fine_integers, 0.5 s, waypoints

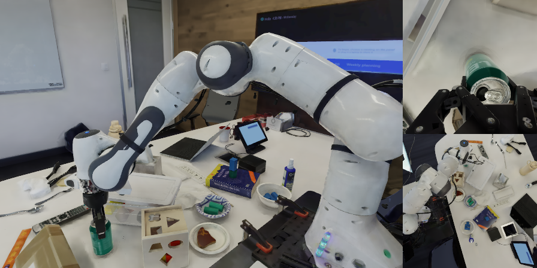R 575 384 87, 0 0 -100, -97 26 0, 62. Camera -98 565 661, 69 -64 -34, -67 -74 2
57501,38412,8734,19110,-24887,27,6191

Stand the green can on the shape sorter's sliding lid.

55979,36777,19490,19115,-24898,30,2144
